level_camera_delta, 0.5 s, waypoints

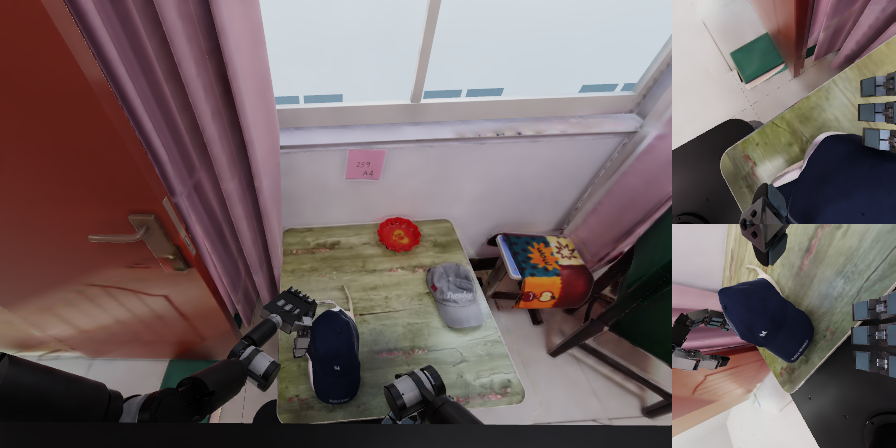R 162 993 234, -66 26 70, 37 -70 61, 110, tips -112 -42 143, -155 -167 133, -131 -189 133, -105 -208 125. L -130 992 385, -24 85 -47, -27 41 87, 114, tips -111 41 144, -163 176 127, -136 197 129, -109 216 121. Base. Camera 1144, 0 75 66, 100 0 0

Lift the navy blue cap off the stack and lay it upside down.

R500501500500502500499t500500500i500500500m499499500r500500500 L501489500499499499500t500500500i500500500m501499500r501499500 B500500500
